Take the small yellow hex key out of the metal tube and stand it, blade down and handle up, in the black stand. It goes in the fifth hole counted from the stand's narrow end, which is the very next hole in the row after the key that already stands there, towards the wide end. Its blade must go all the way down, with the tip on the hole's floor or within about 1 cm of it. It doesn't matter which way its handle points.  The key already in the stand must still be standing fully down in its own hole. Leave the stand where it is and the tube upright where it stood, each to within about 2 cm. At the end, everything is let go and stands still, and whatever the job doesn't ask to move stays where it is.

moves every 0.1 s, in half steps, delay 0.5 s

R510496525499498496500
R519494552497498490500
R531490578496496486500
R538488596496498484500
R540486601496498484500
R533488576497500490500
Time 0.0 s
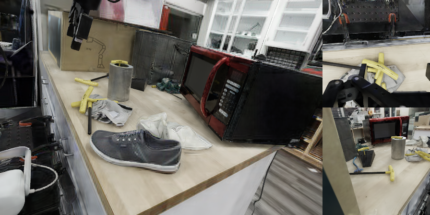C521 R435519389467594511447472580088e348438334

R535488574497500490500
R539486579496500488500
R543484591496500486500
R533486576497500490500
R533486580497500490500
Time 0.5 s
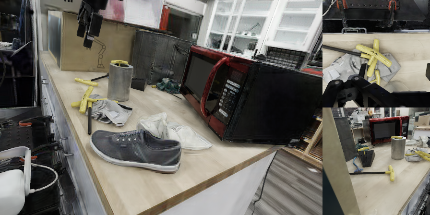C521 R439518403476597508442479578088e353436337

R536486584498500488500
R542484595498500486500
R533488576498500488500
R533490580496500488500
R538490582496500486500
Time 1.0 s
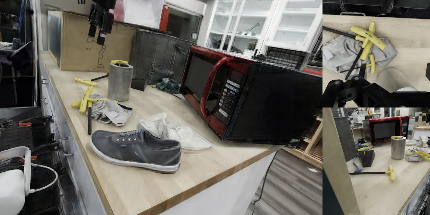C521 R444516416482598504438486578088e359433343

R543490591496498482500
R538492571494500487500
R538500571494500489500
R538506567495500491500
R538508567497500490500
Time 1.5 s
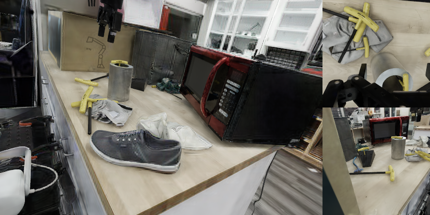C521 R449515430490599504436491576088e365431349

R535508562497500492500
R530508552497502492500
R528508543497502494500
R523508535499502494500
R521506531499502494500
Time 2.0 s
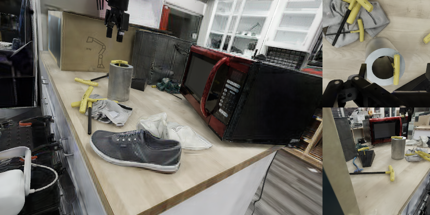C521 R453515442496600501434496575088e371430357

R518504528499502494500
R518502526499502494500
R518502526499502494500
R517504524499502494500
R515502518
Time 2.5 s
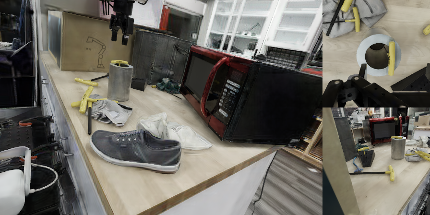C521 R456518449497600501434497575088e376429362

R512500514
R512496511
R509494509
R509494509
R507496507
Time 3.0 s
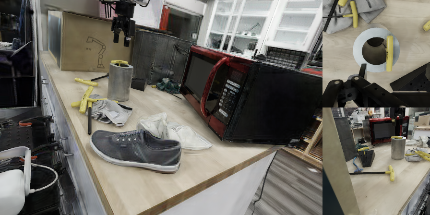C521 R458519452498600501434498575088e378430364

R505498505
R504500501
hold
hold
hold
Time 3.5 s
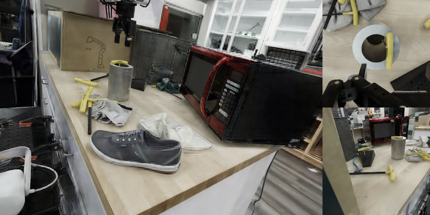C521 R459519453499600500434499575088e379430365

hold
R497518496500498500460
R495538495500498500460
R495556493500496500460
R492562489498496500461
R490550489498494500470
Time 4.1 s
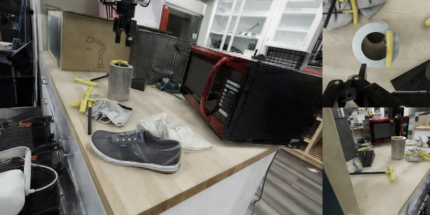C521 R459519454500600500434500576088e379430366

R490542489500496500478
R491534491502496500487
R491530491
R491524491
R491522493
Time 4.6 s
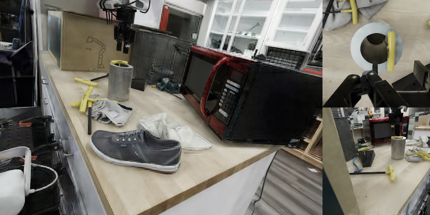C521 R459526454500600499434500575049e380430367

R493522493
R493524493
R493524493
R491524493
R491518493
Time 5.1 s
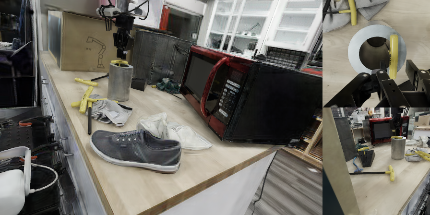C521 R459531454500600500434500575036e381430368

R491512493
R493506493
R493504493
R493504493
R493502495
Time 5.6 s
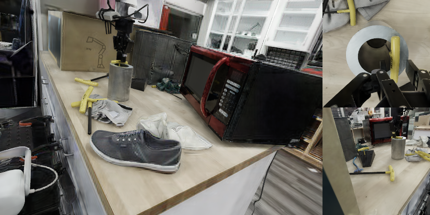C521 R459534454500600500434500575036e382430368

R493498495
R495496497
R495494497
R496494499
R498496498
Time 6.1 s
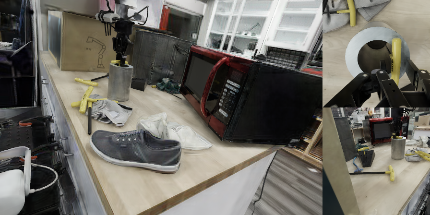C521 R459536453500600500433500574036e382430368

hold
hold
hold
hold
hold
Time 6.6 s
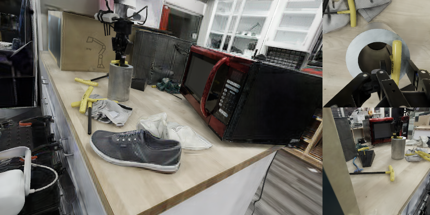C521 R458535453500600500433500574036e381430368

R500500502500500500464
R502500502498500500464
R502500500498500500467
R502500500498500500477
R502500502498500500485
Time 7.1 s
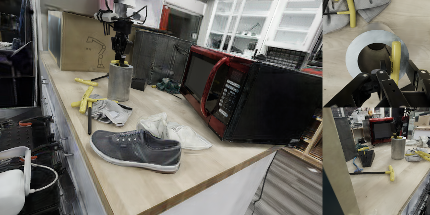C521 R458535453500600500433500574036e381430367

R502500502498500500488
R502500502498500500488
R502500502498500500488
hold
hold
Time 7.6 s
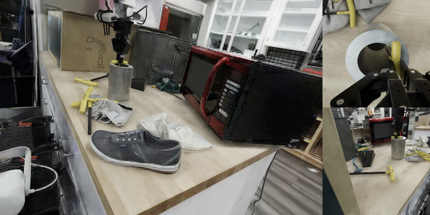C521 R458535453500600500433500574013e381430367

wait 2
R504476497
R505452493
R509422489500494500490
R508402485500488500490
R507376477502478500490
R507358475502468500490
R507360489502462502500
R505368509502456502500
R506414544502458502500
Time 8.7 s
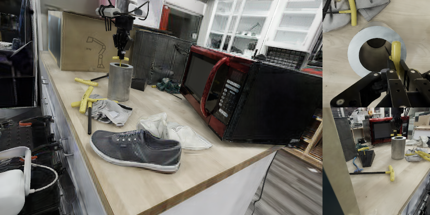C521 R459527453499600500431500573012e380430367

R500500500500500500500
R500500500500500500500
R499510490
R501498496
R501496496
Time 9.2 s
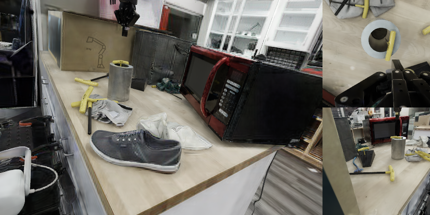C521 R461502453501600500417500555000e378430364

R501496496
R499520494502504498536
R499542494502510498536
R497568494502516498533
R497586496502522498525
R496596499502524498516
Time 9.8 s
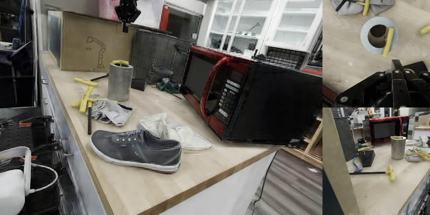C521 R461503453500600500417500555000e379430365

R496598499504524497508
R496592501504524497500
R494582501503522495500
R494564501503518495500
R494552501503514495500
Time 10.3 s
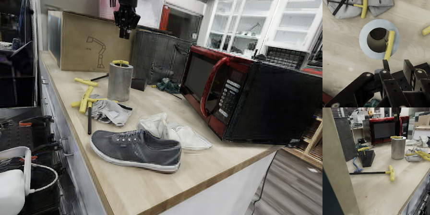C521 R460512453499600499421500562036e379430365

R496544503503508495500
R496540503503506495500
R497530505503504495500
R497528505503504495500
R497526505503504495500
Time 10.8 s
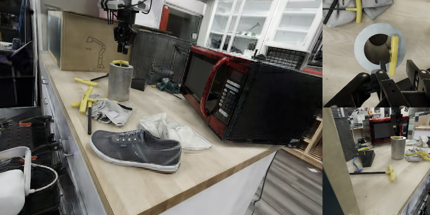C521 R460526452499600499428500570037e381430367

R497528505504504497500
R497528505
R497530505
R497524505
R497518505503504495500
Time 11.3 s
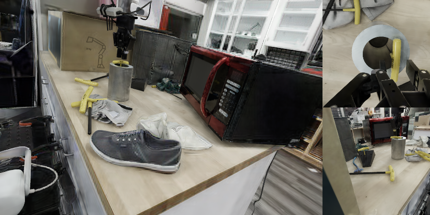C521 R460531452499600499429500571037e382430368

R497514505503504495500
R496510503503504495500
R496510503
R496508503
R496508501
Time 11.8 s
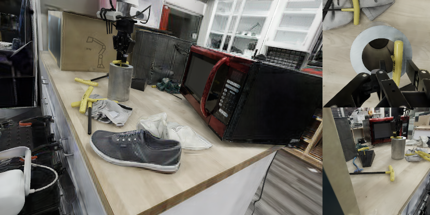C521 R460534452499600499429500571037e382430368

R496504501
hold
R497496496
R499494496
R499494496
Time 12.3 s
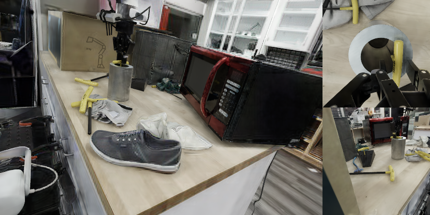C521 R460535453500600500430500572037e382430368

R499496496
hold
hold
hold
hold
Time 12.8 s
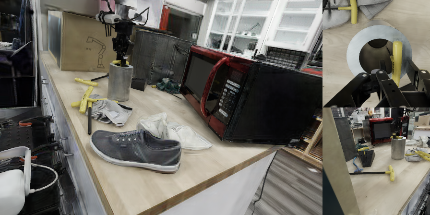C521 R460535453501600501430500572037e382430368

hold
R500500500500500502464
R500500500500500502464
R500500500500500502467
R500500500500500502476
R500500500500500502485
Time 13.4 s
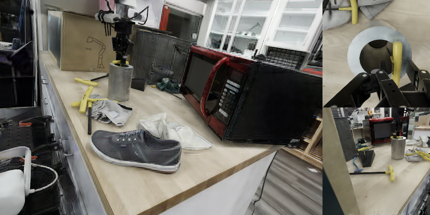C521 R459535453501600501430500572037e381430368

R500500500500500502488
R500500500500500502488
R500500500500500502488
hold
hold
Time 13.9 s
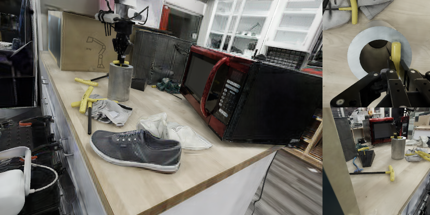C521 R459535453501600501430500572013e381430368

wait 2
R502474498
R503450494
R505420489500494500490
R504398487500488500490
R502372486500478500490
R502356486500470500490
R505358505502462502490
R506366525502456502490
R506414558500458502490
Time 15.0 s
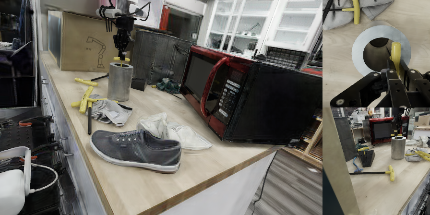C521 R460528451500600501429500571013e380430366

R508456584500462502490
R508492604498466502490
R512514613497468505490
R514522615497470505490
R514522617496470503490
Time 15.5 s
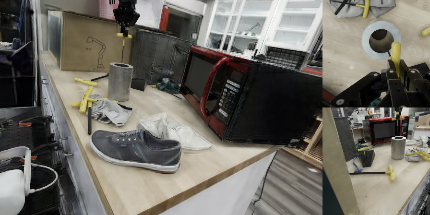C521 R460502452500600502415499553013e378430364

R512514587498478502490
R510512587498480502490
R508514590498478502490
R508516600498476502490
R505514582498482502490
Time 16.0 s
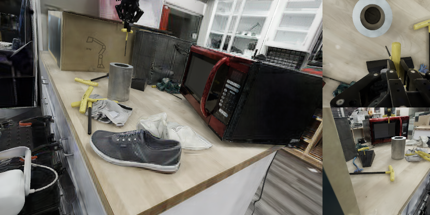C521 R461502469499600503406498535013e385431372

R508518586498480502490
R509520592498478502490
R508520602498476500490
R508518584498482500490
R510520585498482500490
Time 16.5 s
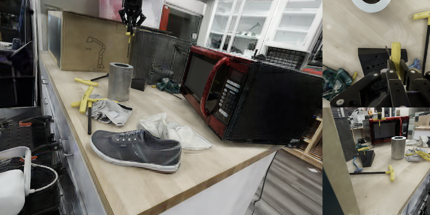C521 R461505483498600502403497522013e392435383

R512518583498480498490
R513516581498480498490
R513516577498482498490
R513514561498486498490
R513514553497488496490
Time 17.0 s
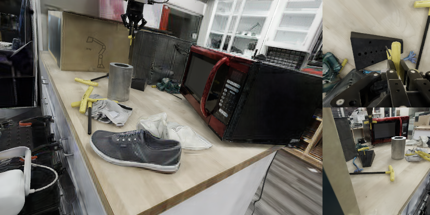C521 R461509496496600502401496511013e398441393

R512510545497490496490
R509508539497492496490
R509508535497492496490
R509508533497492496490
R508510531497492496490
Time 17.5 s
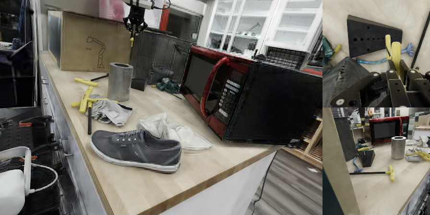C521 R461511507495600503400495501013e403448402

R506510531497494496490
R506510529497494496490
R507508523497496496490
R506506517497496496490
R506506513
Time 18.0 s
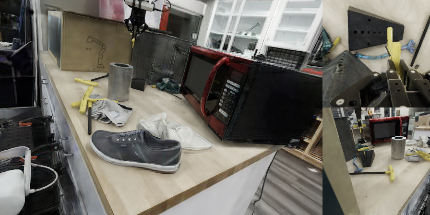C521 R462512512494600502400495496013e405452406

R505504509
R505506509
R505506507
R503506508
R501504506
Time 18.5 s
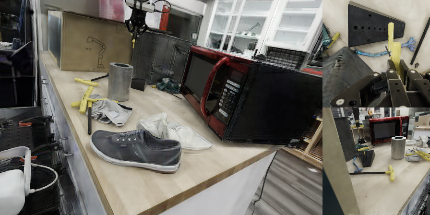C521 R462512515494600502400494494013e406455409

R501502504
hold
hold
hold
hold
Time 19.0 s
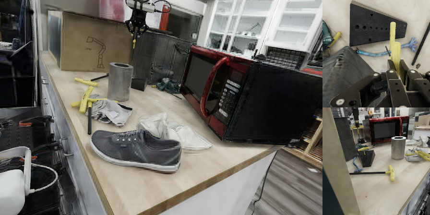C521 R463513515496600501400496493013e407456410

hold
hold
R502520488501502504490
R507542477501502510490
R511566464502500516490
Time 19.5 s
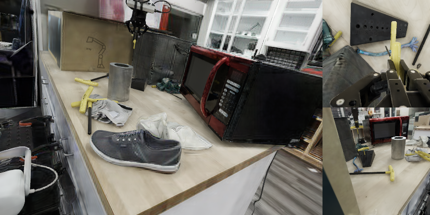C521 R463513516496600501400496493013e408456410

R512582458505500522490
R510564470506498517490
R501558478508498513490
R490554487509498507490
R485540494509498505490
R481538493508498503490
R481532491508498503490
R482528490508498503490
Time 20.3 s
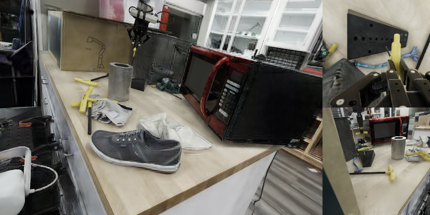C521 R466525509487599499401487495013e410456409

R484518488508498503490
R486516490508498501490
R488512489508498501490
R488512489508498501490
R488512489508498501490
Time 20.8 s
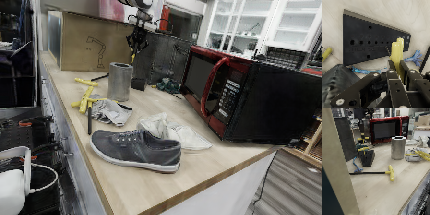C521 R464534509486599499401486495013e410456408

R489514491508498501490
R489514491508498501490
R491508491508498501490
R491502491508498501490
R493498493508498501490
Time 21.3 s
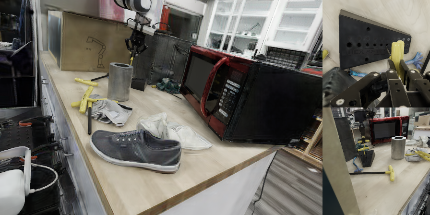C521 R463537509486599499401486494013e410456408

R493494493508498501490
R493494493508500501490
R495496493508500501490
R494500489
R494506485
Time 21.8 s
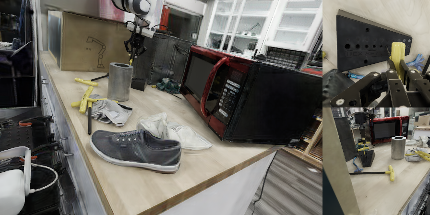C521 R462539509486599499401486494013e410455407

R494512487
R495512493
R498510498
R498504502
R501500504
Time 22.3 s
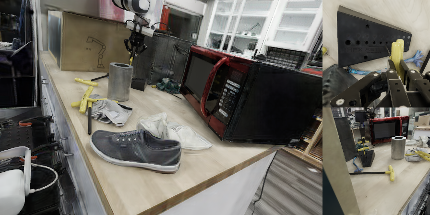C521 R462537509486599503401486493013e409453406

R501498504
R503498504
R503498504
R503498504
R503498504
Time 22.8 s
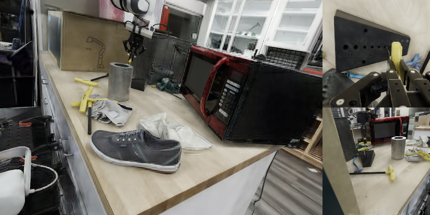C521 R461539507485599503401486493013e408452405

R503498504
R501498504
R501500504
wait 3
R500502502
R503502504
R503506504
R502510502
R502514502
R502516502
R502516502
R503514504
R503514504
R503514504
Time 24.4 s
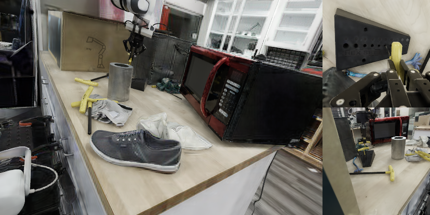C521 R461539508486599503401486493013e408452405

R503516504
R501520504
R500524502
R498526502
R498526500
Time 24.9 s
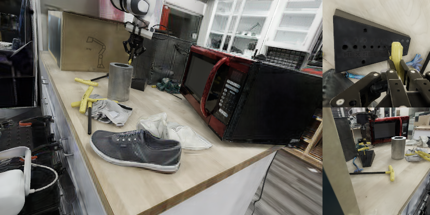C521 R461540508485599502401485493013e409453405

R498526498
R500520498
R499516496
R499512496
R499510496
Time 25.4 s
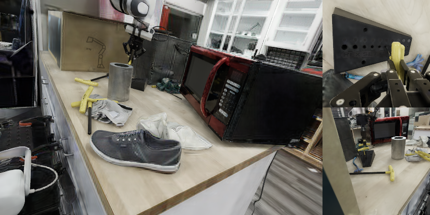C521 R461542508485599502401485493013e409453406

R499510496
R499510496
R499508496
R499504496
hold
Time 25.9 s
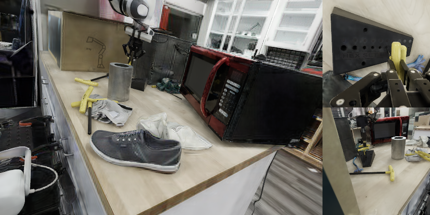C521 R461544508485599502401485493013e409454406

hold
R499498496
R499498496
R499498496
R499498496
